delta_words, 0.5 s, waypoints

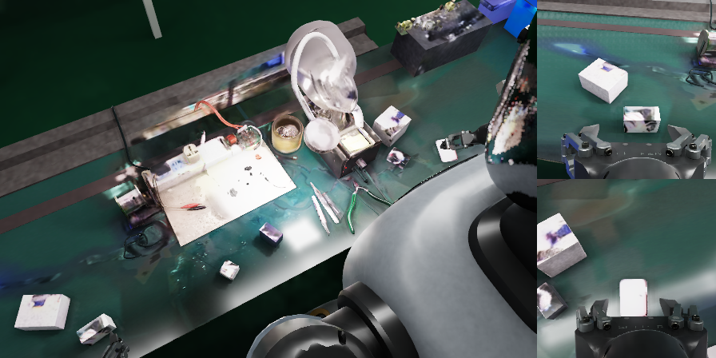R 466 809 557, -8 90 42, 99 0 17, 70. L -335 790 85, -42 71 57, 81 1 59, 94. Camera 861, 0 87 49, 100 0 0

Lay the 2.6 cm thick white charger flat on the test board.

R left 1 down 17 away 12 tipaway 0 close 1 L down 31 away 25 ccw 2 close 1
